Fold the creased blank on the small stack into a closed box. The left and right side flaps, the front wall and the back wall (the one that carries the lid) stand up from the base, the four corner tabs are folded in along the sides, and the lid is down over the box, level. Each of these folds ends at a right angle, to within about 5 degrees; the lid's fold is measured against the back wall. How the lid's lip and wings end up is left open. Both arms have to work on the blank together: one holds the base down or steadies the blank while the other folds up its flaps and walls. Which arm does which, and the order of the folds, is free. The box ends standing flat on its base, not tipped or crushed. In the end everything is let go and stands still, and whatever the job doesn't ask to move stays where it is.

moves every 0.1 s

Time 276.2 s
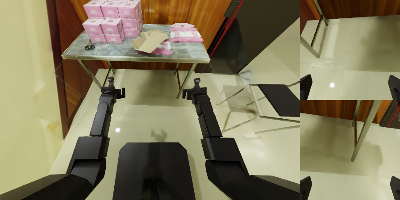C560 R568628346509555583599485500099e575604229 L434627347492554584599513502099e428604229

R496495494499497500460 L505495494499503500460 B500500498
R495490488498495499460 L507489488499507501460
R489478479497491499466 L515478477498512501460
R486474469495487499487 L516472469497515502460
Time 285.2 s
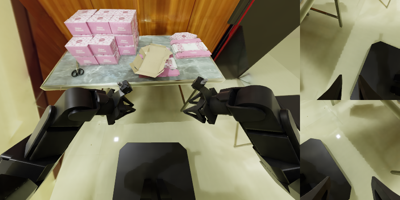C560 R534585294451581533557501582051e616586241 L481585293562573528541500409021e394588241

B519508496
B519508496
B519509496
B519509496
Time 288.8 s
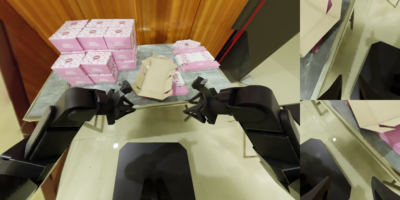C560 R537583290452581534558501581051e618585237 L484583290562573527540500408021e396586239

B519508496
B519508496
B519508496
B519508497
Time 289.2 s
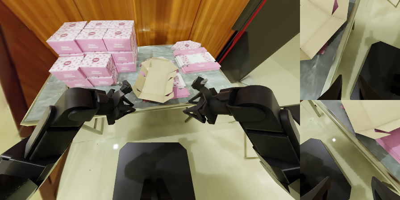C560 R535582291451581534557501582051e616584238 L482582290562573527541500409021e394585239

B519509497
B518509497
B518509496
B518509496
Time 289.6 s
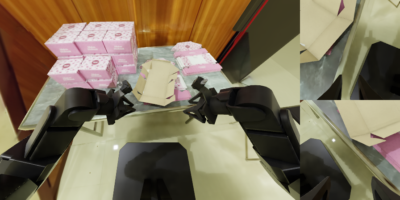C559 R536582293451581533557501582051e617584240 L483583291562573528541500409021e396585239

B519508496
B519508496
B519508496
B519508496
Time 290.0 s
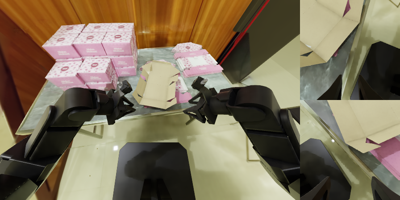C559 R536583291451581534558501582051e617585238 L483583290562573527541500409021e395586239

B519509497
B518509497
B518509497
B518509496
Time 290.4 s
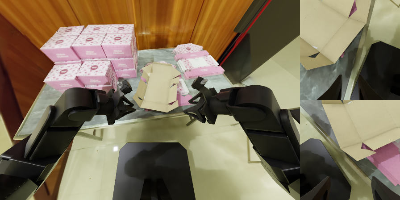C560 R535582290451581533557501582051e617584237 L482582289562573528541500409021e395585237

B519508496
B519508496
B519508496
B519508497
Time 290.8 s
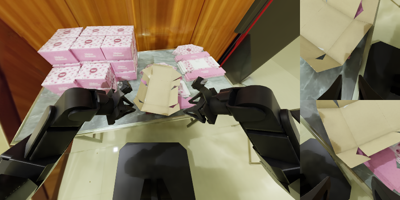C560 R537582292451581534558501582051e618584238 L484582291562573527540500408021e396585240

B519509497
B518509497
B518509496
B518509496
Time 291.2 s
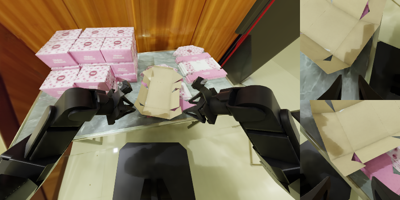C560 R536584293451581533557501582051e617585240 L483584292562573528541500409021e396587239

B518508496
B519508496
B519508497
B519508497
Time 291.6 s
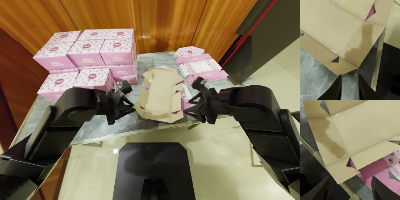C559 R537581290451581534558501582051e618583236 L484582289562573527541500409021e396585237

B519509497
B519509496
B519509496
B519509496
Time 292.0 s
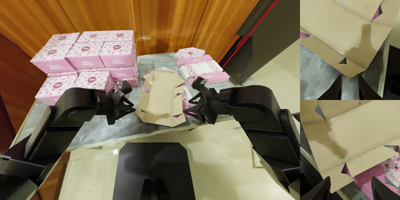C559 R538583292451581533557501582051e619585239 L485583291562573528541500409021e397586238

B518508496
B518508497
B518508497
B518508497
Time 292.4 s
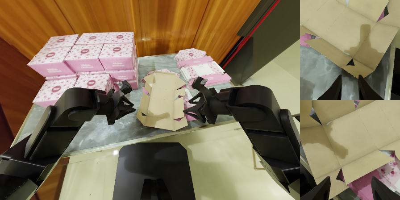C559 R539583292452581534558501581051e619585238 L486584291562573527540500408021e398587240

B519509496
B519509496
B519509496
B519509496
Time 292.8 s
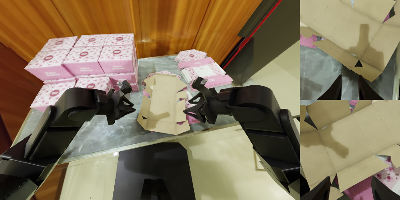C561 R536583290451581533557501582051e617585237 L483584289562573528541500409021e396587237

B514507498
B509505499
B505503499
hold
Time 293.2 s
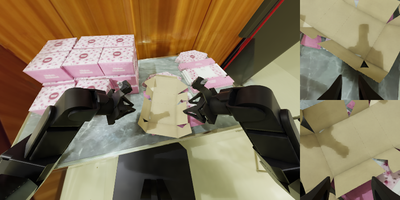C560 R540582291451581533557501582051e621584239 L487582290562573528541500409021e400585238

hold
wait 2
R493505503499499497500
R485511506497499494500
R476516510495498492500e499481556
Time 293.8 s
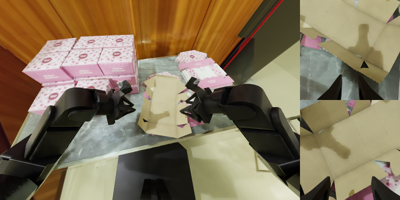C560 R536584292455584531557500582051e620582247 L487582290562573528541500409021e400585238

R474522512493498490500e495476565
R477524513494497489500
R481529511495498491500
R481534509495499494500e485498525
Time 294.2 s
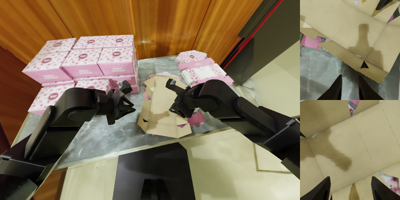C560 R527593297464590524555499584051e617575266 L487582290562573528541500409021e400585238

R482536506495499495500e486498521
R492523506498500495500
R494520503
R495521501e501494507
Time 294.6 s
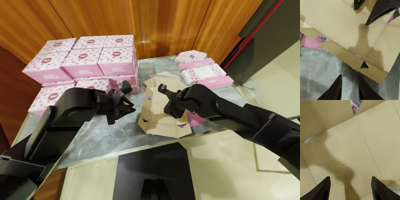C560 R523601299467592523555499584051e614575271 L487582290562573528541500409021e400585238

R497524499e502491508
R502521499498499497500
R503515503
R502512501
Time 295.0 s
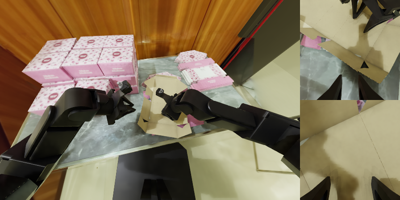C560 R522607299468592522554499584051e614574273 L487582290562573528541500409021e400585238

R501511499e502492507
R501511499e502490508
R503511501
R503511502
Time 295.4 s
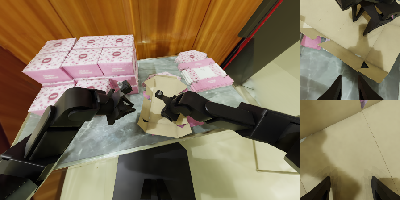C560 R522610299468592521554500584051e614571275 L487582290562573528541500409021e400585238

R502512500
R502509499e501495504
R502506499e501494505
R503506497
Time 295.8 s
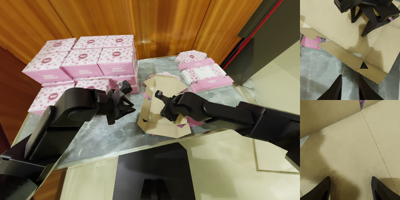C560 R521611299467592522554499584051e614570276 L487582290562573528541500409021e399585237

R503506498
R503506497
R503506497
R503506498
R503505498
R503506498
R503506498 L498508495500501499500
R503505498 L496515490
R503505498 L492529482e481486472
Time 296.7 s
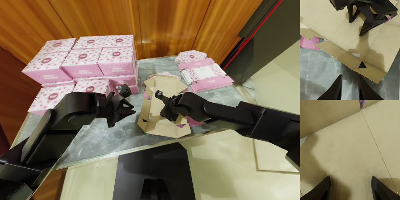C560 R521611299467592522554499584051e614570276 L487584288564571530541501409021e398584233

R503505498 L493533480498501500500e482485468
R503505498 L493530481497502501500
R503506498 L498527490496499500500
R503505498 L502525497
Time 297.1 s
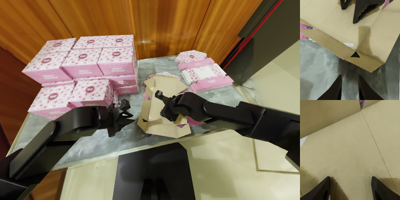C560 R521611299467592522554499584051e614570276 L485594283564572529539502408021e394581225

R503505498 L507520499
R503505498 L513515497497500499500
R503506498 L518505499
R503506498 L518500501
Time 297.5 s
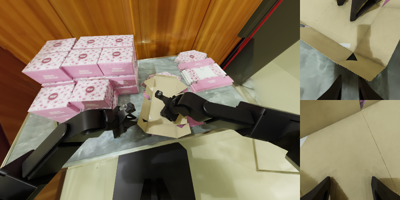C560 R521611299467592522554499584051e614570276 L489598282564572527539500408021e397584224

R503505498 L518496503
R503505498 L514494503
R503505498 L512495501
R503505498 L511496501
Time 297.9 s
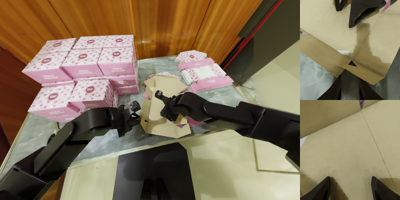C560 R521611299467592522554499584051e614570276 L492598283563573527540499408021e401588227

R503505498 L512496501
R503505498 L512496500
R503506498 L512495500
R503506498 L511494500
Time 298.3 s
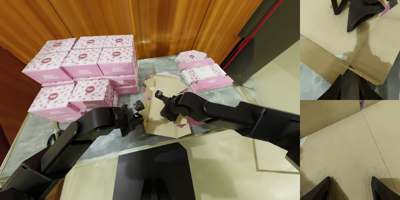C560 R521611299467592522554499584051e614570276 L495597283563573526540499408021e404590229

R503505498 L508494500e503501508
R503505498 L506495499e500500506
R503505497 L504496499
R503505498 L502496499
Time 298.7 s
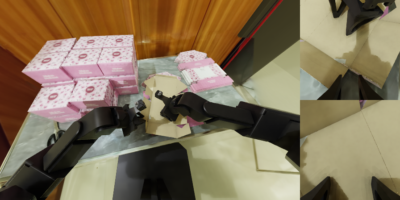C560 R521611299467592522554499584051e614570276 L497597284564572526540498408021e405591230

R503506498 L502496499
R503505498 L502496499
R503506498 L501497499
R503505498
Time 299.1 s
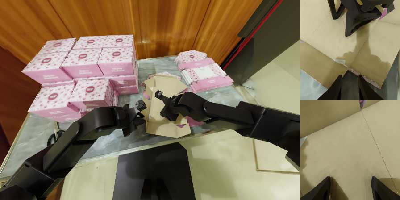C560 R521611299467592522554499584051e614570276 L497596283564572526539499408021e405590230

R503505498
R503506498
R503506498
R503505498 L494504503500498503500
R503506498 L488508506501497507500
R503506498 L483503505500499503500
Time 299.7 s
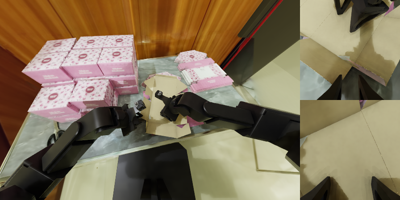C560 R521611299467592522554499584051e614570276 L495597284561574528541501409021e404589230

R503506498 L480497505499501498500
R503505498 L474497520502497500500
R503505498 L474498531504493501500e484485504
R503506497 L483500526503494500500e491491504
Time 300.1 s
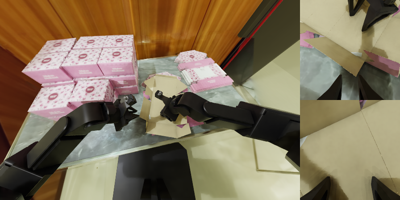C560 R521611299467592522554499584051e614570276 L488594290562571533542505410021e398584231

R503505497 L488506529504492504500
R503505498 L495508536506489504500
R503505498 L501505530504491501500
R503505498 L502506529503491501500
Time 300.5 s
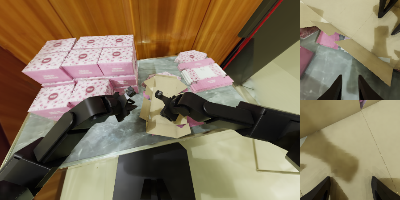C560 R521611299467592522554499584051e614570276 L486594300555570545551514415021e400586233

R503506498 L500508535506489504500
R503506498 L503506528504492502500
R503506498 L508510525501495500500
R503505498 L508514531501494501500
